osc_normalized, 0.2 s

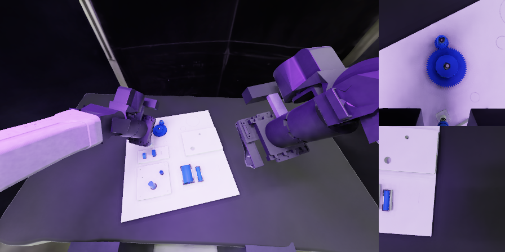R 248 -200 185, 28 8 -96, 29 -96 1, 74. L 363 143 49, 45 -13 -88, -28 -96 0, 10. Camera 121 -17 510, 57 0 -82, 1 -100 0

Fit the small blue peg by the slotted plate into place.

[0.000, 0.000, 0.000, 0.000, 0.000, 0.000, -1.00, 0.020, -0.005, -0.016, -0.001, 0.014, -0.007, 1.00]
